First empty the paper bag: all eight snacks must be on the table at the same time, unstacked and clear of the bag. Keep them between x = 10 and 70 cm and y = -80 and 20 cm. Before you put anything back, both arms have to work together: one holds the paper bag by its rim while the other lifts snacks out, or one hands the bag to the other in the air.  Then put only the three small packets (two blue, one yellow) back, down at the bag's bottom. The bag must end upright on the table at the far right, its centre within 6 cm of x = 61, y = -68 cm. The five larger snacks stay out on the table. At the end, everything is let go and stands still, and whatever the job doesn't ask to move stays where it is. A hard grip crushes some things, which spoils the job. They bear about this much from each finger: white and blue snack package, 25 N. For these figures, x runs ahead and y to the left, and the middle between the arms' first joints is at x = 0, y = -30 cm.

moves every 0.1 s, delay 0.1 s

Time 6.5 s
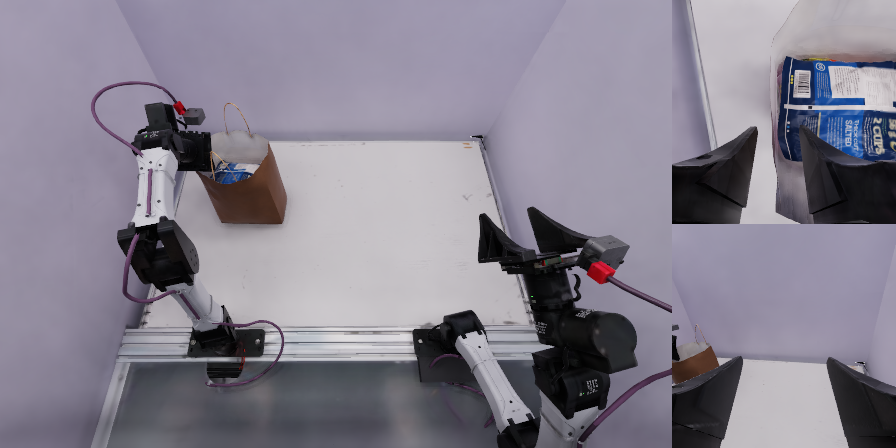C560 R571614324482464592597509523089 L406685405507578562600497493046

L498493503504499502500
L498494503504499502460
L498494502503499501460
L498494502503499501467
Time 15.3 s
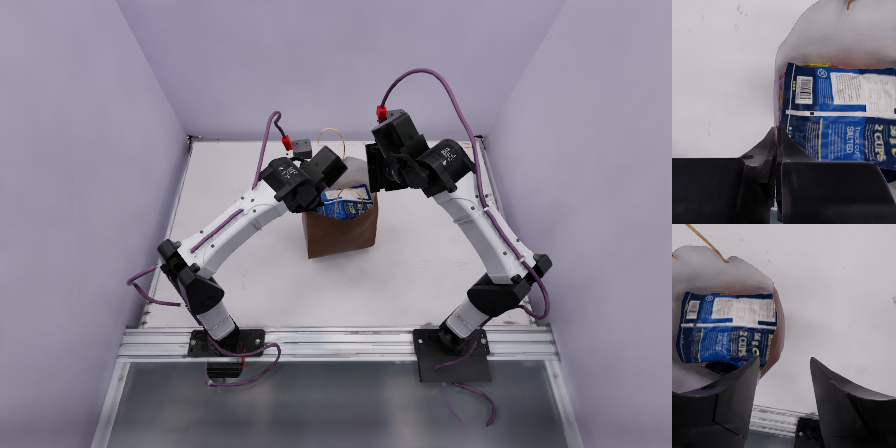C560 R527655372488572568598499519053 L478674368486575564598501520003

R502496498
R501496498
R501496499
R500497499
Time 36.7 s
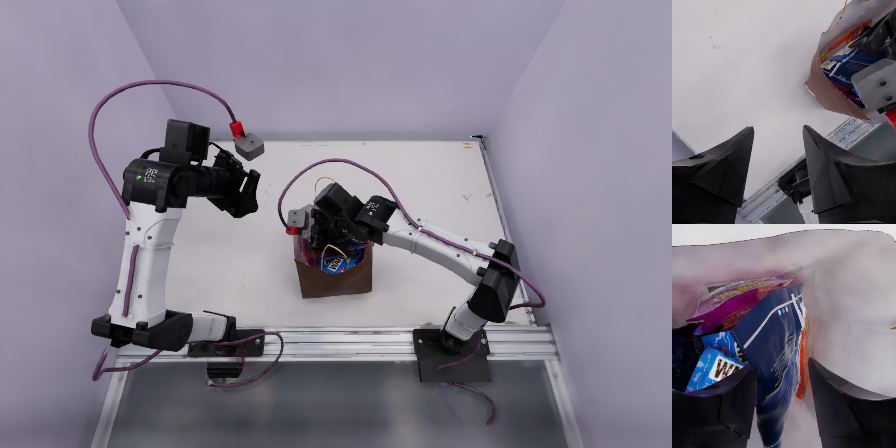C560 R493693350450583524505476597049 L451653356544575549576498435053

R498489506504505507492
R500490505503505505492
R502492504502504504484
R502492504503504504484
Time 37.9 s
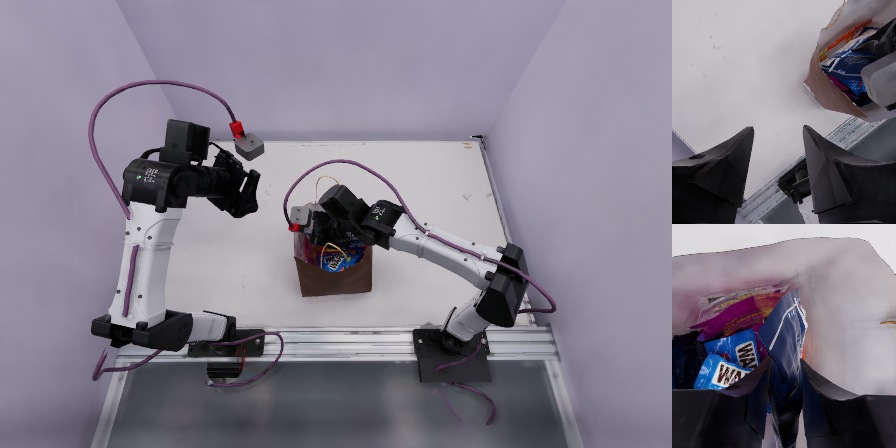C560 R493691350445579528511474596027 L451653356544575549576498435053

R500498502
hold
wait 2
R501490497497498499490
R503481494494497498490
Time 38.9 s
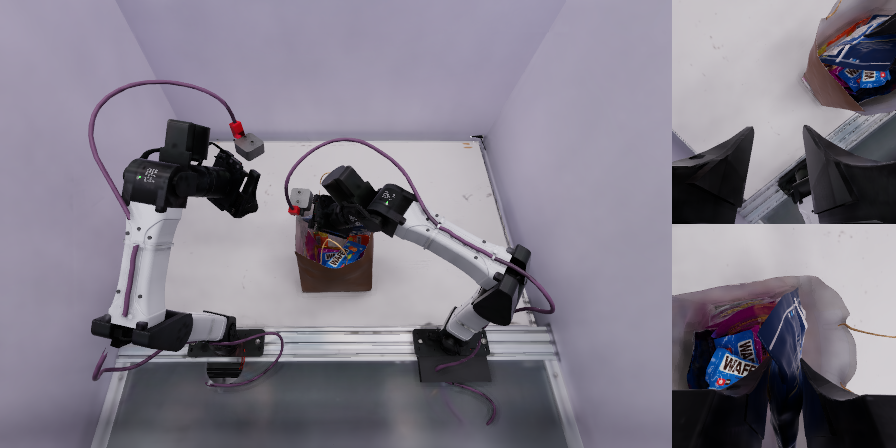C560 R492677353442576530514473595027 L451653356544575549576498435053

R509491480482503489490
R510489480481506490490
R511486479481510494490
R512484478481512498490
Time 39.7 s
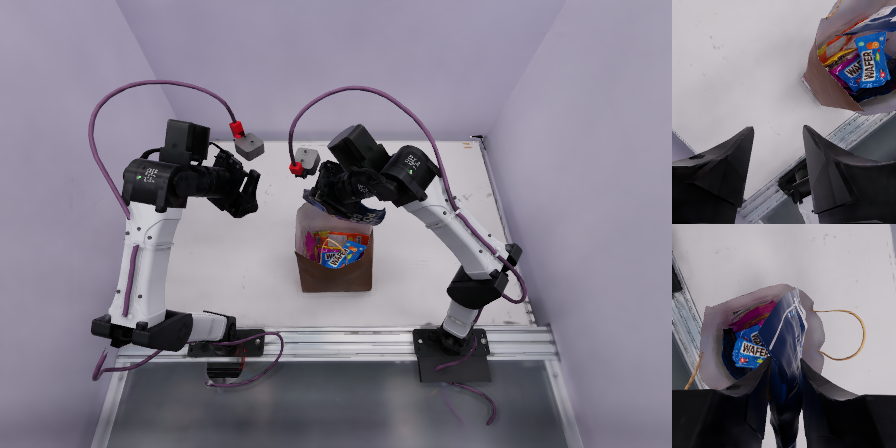C560 R495652352441575531530485594027 L451653356544575549576498435053

R513462482494507519490
R514450480497506523490
R511442480500505527490
R507442482500504527490
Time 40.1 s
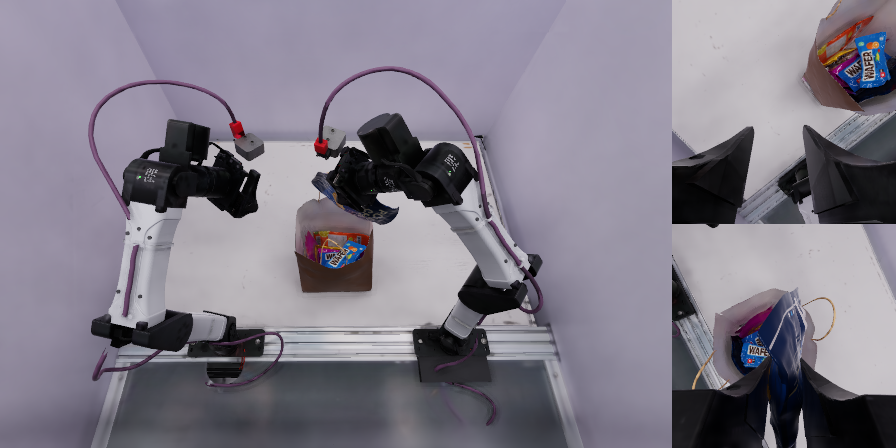C560 R501639351434564539543490590027 L451653356544575549576498435053

R498463487498501520490
R491483490496498512490
R485499492494496506490
R485506493493495503490
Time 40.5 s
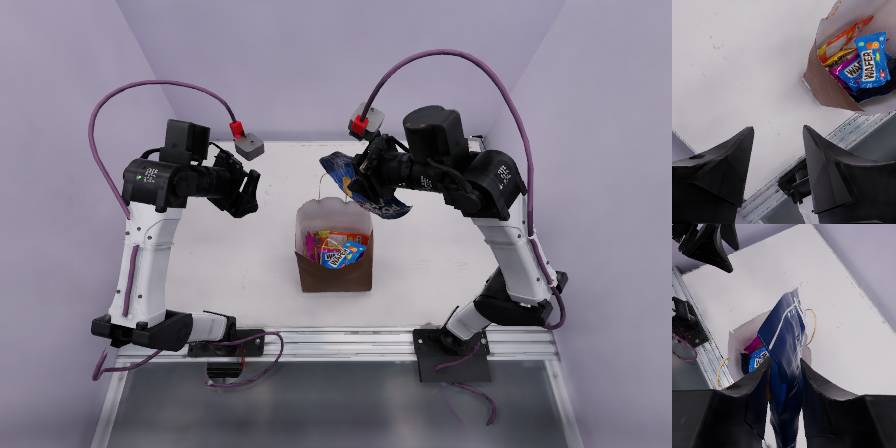C560 R506626349426548547550493586027 L451653356544575549576498435053

R485507492493495502490
R485508492494495502490
R487508494495495501490
R489508497496496500490
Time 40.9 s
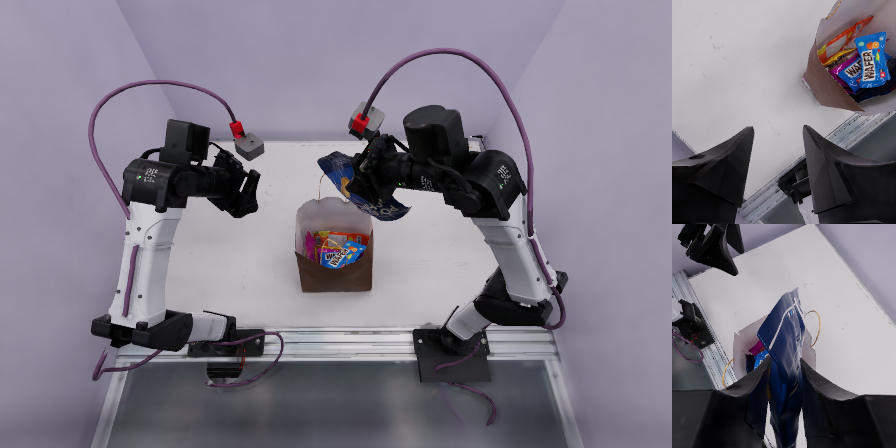C560 R505626348424548545550497587027 L451653356544575549576498435053

R492507497497497499490
R495505499
R498503499
R500501498
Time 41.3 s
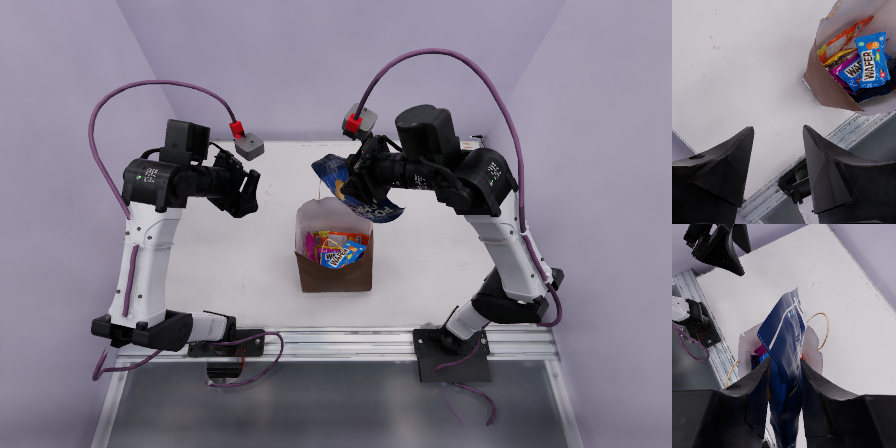C560 R502627348423549541547500588027 L451653356544575549576498435053

R501499498
R501500498
R502499499
R502499499
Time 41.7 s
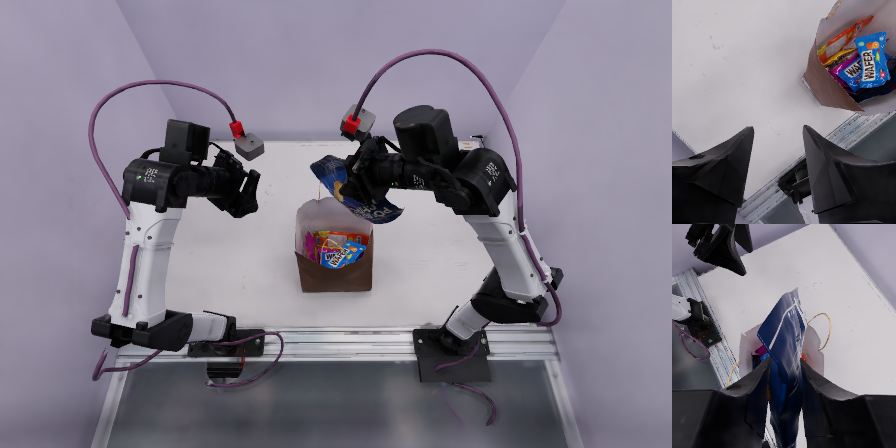C560 R502628347423549541547500588027 L451653356544575549576498435053

R503499500
R503500500
R503500500
R503500500
R502500500
R517500503503501497490
R532501505505501493490
R546502508507501490490
R541501506506501492490
R541501504507499491490
R540502502507497491490
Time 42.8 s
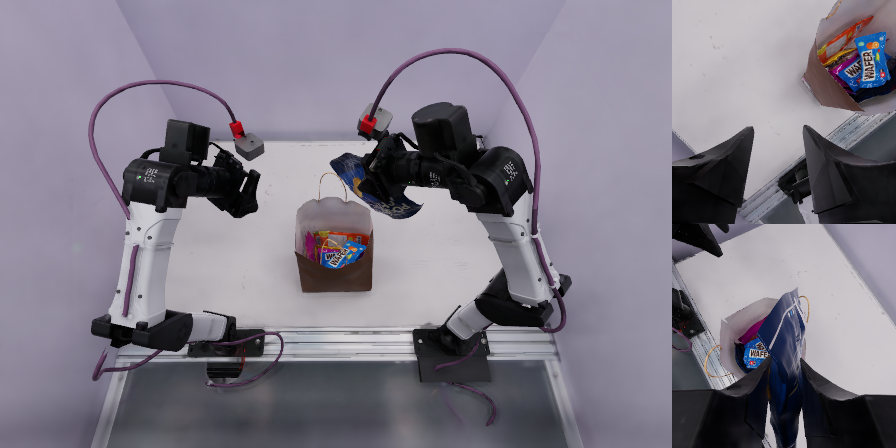C560 R512628351428553546550493586027 L451653356544575549576498435053

R546505505508497489490
R536505504506498491490
R533513503506497489490
R531520504505496488490
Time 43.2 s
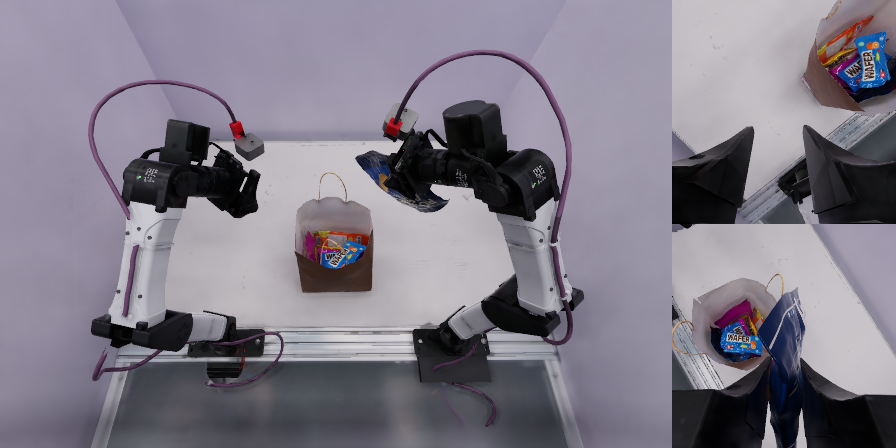C560 R524628353434555551550482585027 L451653356544575549576498435053

R536527509505497486490
R529518510505498489490
R524519509506496490490
R522522510507495490490
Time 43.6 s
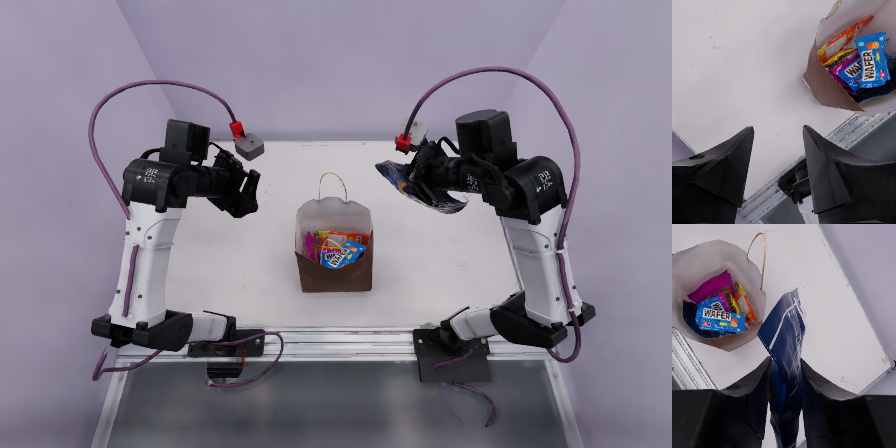C560 R535635355441561553548474584027 L451653356544575549576498435053

R527532512507496488490
R521520512507497491490
R517518514508497492490
R516520517509497491490
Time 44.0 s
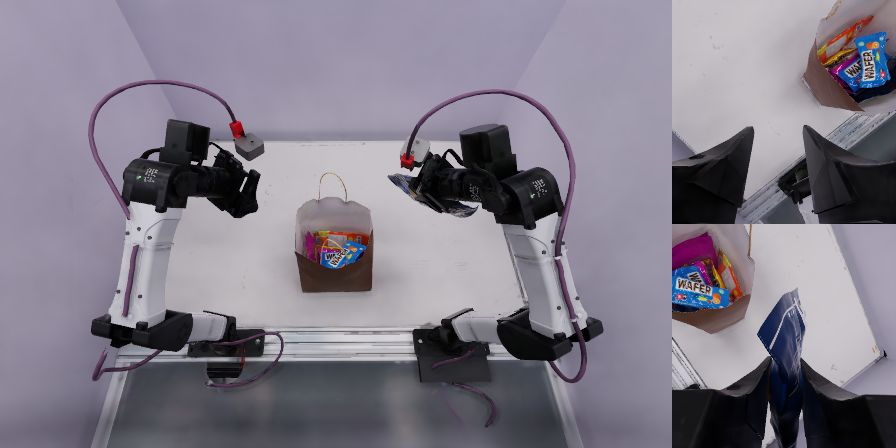C560 R542645356447566553544467584027 L451653356544575549576498435053

R521532519508498489490
R518523516507499491490
R518521518508499491490
R518522520509499490490
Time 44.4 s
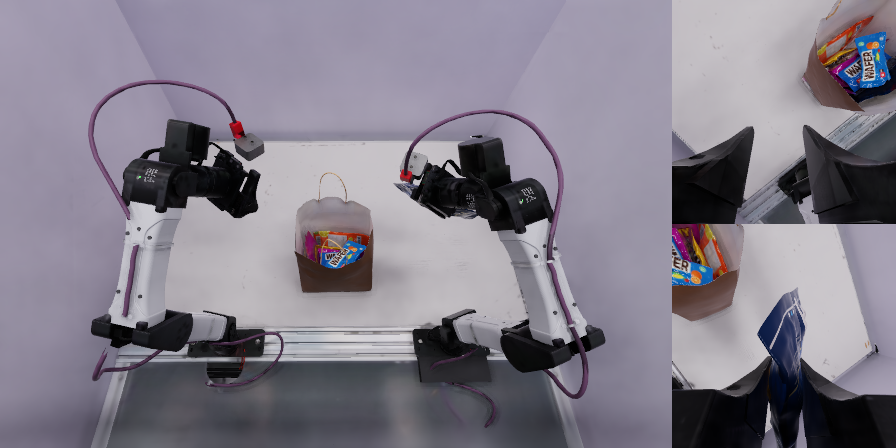C560 R547654358452569554539461583027 L451653356544575549576498435053

R522532521509500488490
R518524517507500490490
R519523518508500490490
R520523520509500489490
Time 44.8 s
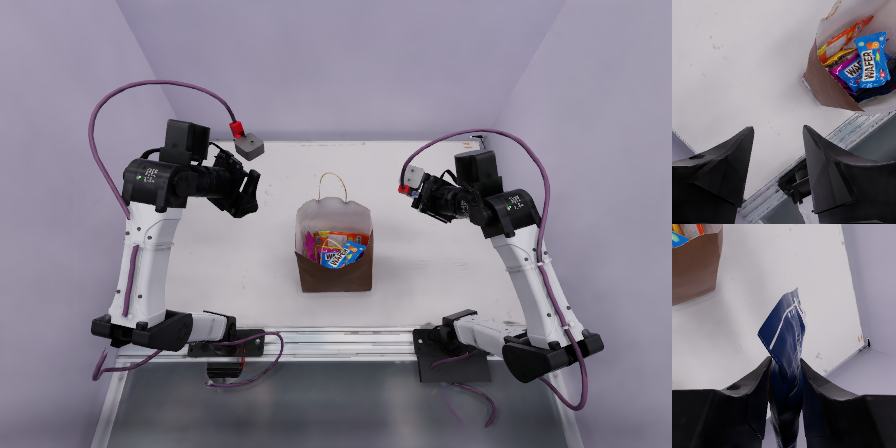C560 R552664361459571557534455582027 L451653356544575549576498435053

R524532521508501487490
R519524517507501490490
R519522519508500490490
R521523520509500489490
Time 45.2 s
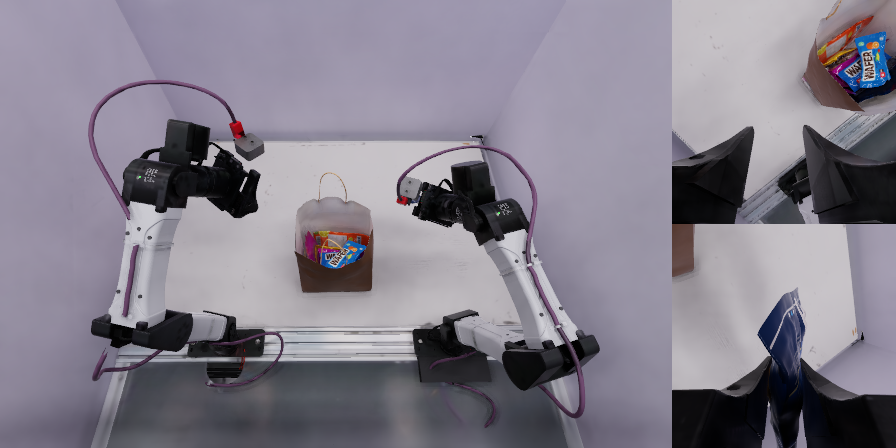C560 R557674364466573559530449581027 L451653356544575549576498435053

R525531520508501487490
R520523516507501489490
R521522518507501489490
R522522520509500489490
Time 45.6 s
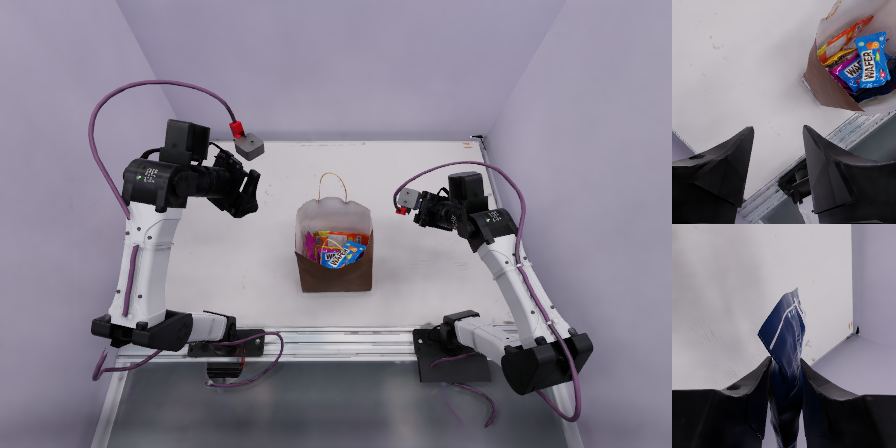C560 R562684367473574562524443579027 L451653356544575549576498435053

R527530521509501487490
R522523517507501489490
R522521519508501489490
R523520521509500488490
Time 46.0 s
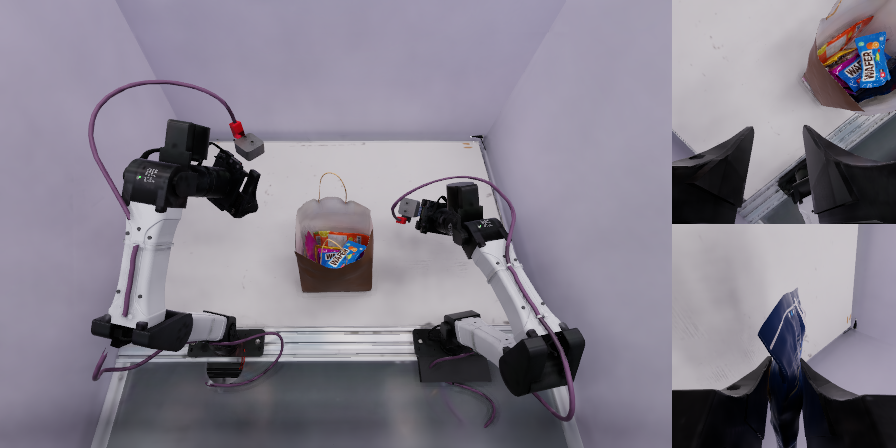C560 R567694370480574564519438576027 L451653356544575549576498435053

R528530522509501486490
R524524517506501488490
R524522520507501487490
R526520524509500486490
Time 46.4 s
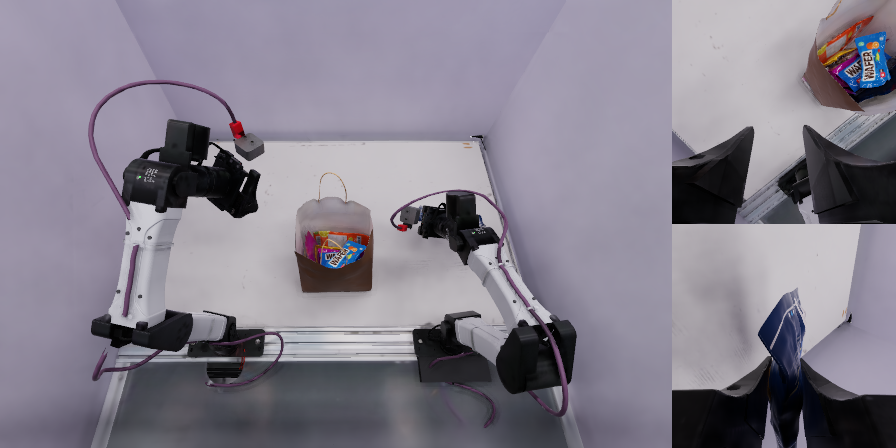C560 R573703374487572568512433573027 L451653356544575549576498435053

R532528525509501484490
R527523519507501487490
R522523518507501489490
R517523517508500491490
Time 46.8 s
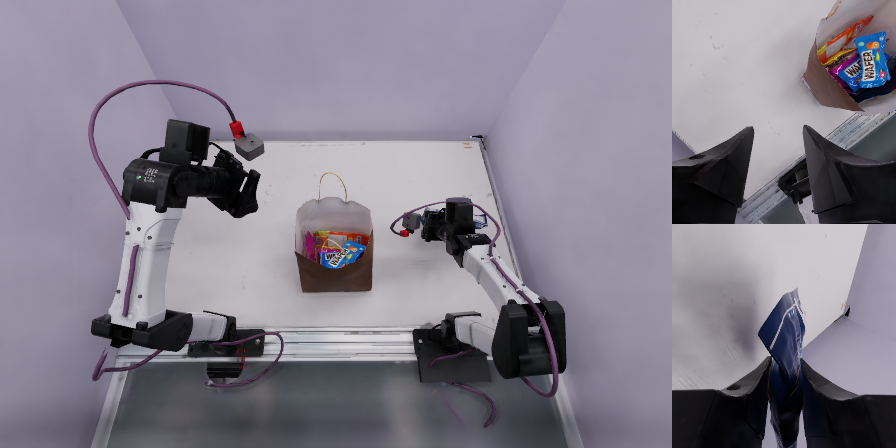C560 R580713378495571571504429571027 L451653356544575549576498435053

R514520514507500493490
R512529509504501495490
R509528509505501497490
R507520509505501498529
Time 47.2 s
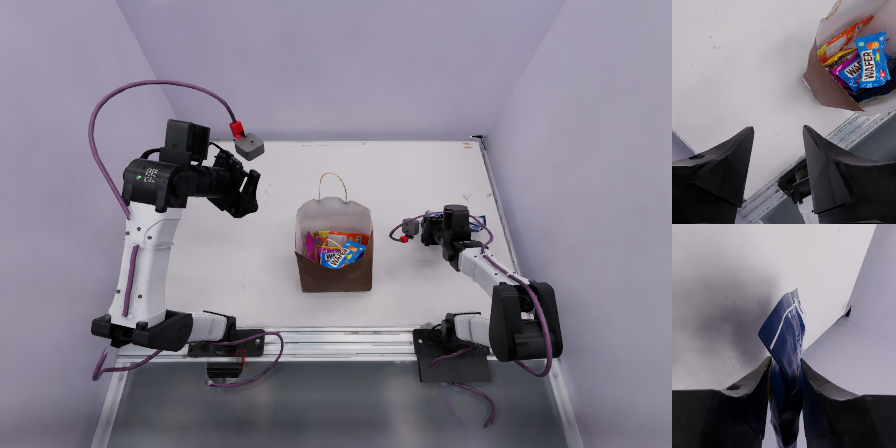C560 R582721380498569573500427569027 L451653356544575549576498435053

R507512506504501498529
R507498507505501498524
R507494507504502498500
R507499503502502498500
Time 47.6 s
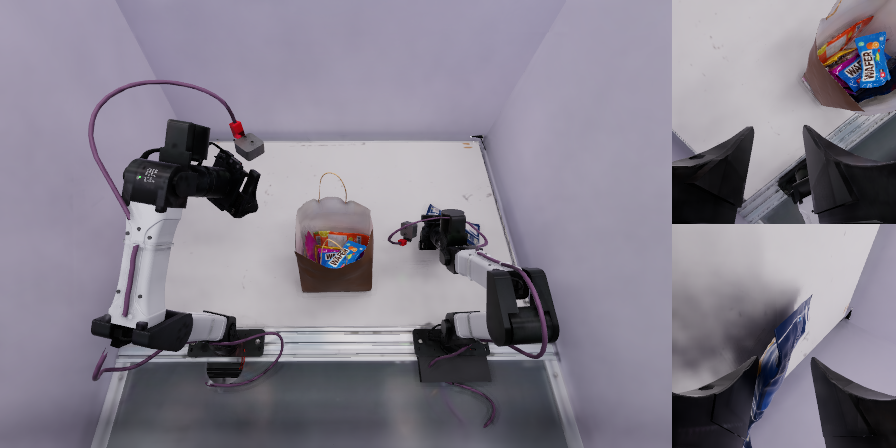C560 R582726381498566575499425566055 L451653356544575549576498435053

R508501500
R507502500
R505505498
R501506497
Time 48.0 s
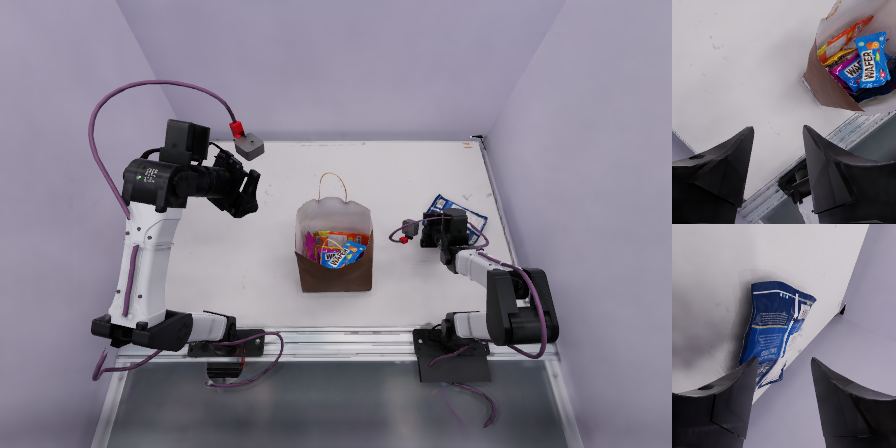C560 R583724382500564577499423564055 L451653356544575549576498435053

R500506497
R499504498
R499506484 L509501498500507500531
R499509470498500501500 L519503496500514500531
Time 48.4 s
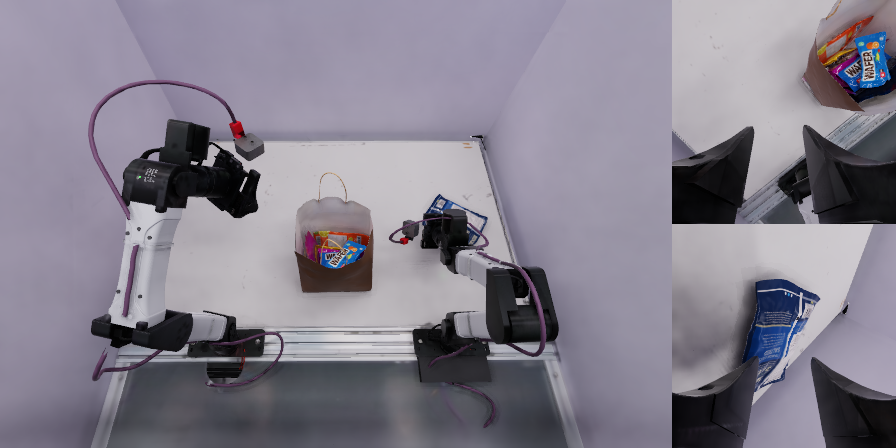C560 R584725382501565576499424565055 L451653356544575549576498435057

R499508467 L521503495500516500523
R499502466500500501500 L528504494500521500500
R498501465 L530505494500523500500
R498506466 L527505495500521499500
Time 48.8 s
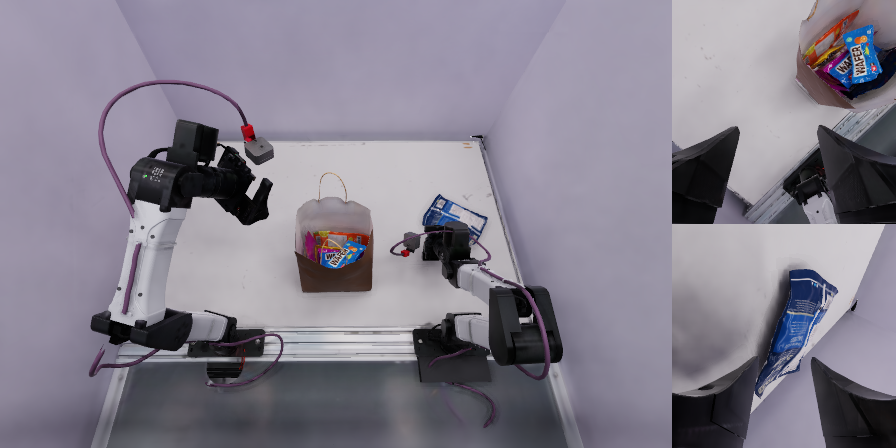C560 R584728372501566575499425566055 L456654354550575543567499426084

R498505461497500501500 L529504494500522499500
R497501459496500501500 L530503493500524499500
R496501464495500502500 L527502493500521499500
R496490472495500502500 L526501493500520499500
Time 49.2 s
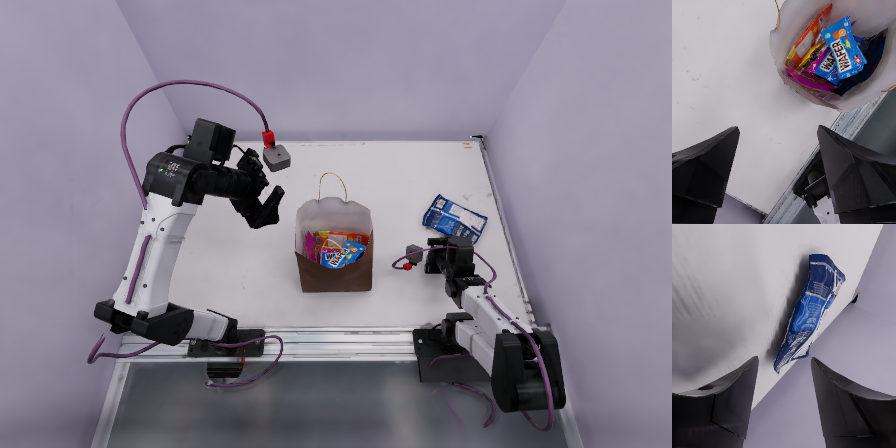C560 R585726362501563577499423563055 L464656353557575533552498414084

R496483480492500502500 L524499492500519498500
R497473483492500502500 L525497491501520498500
R496469490496500502500 L521498492500517498500
R496462492 L521499492500517498500
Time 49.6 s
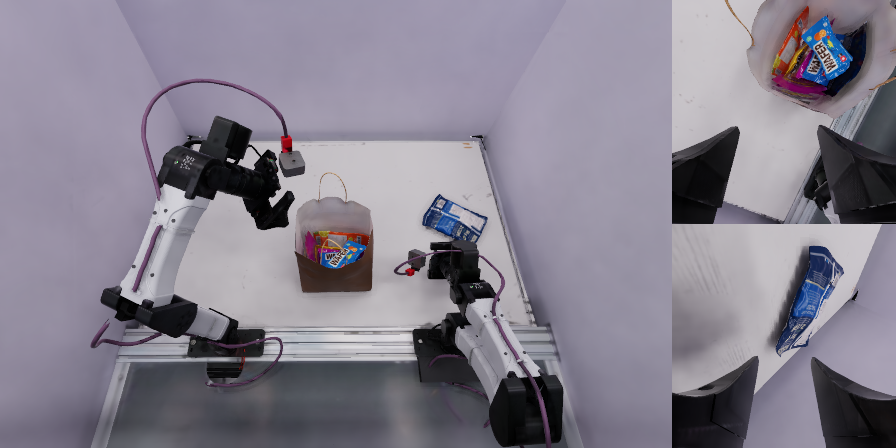C560 R585720357501565576498424565055 L470657352562575523537498407084

R496465489496500502500 L522499491500518498500
R496460489496500502500 L524498490500519498500
R496464492 L521498491500517498500
R496470491 L518499491499515498500
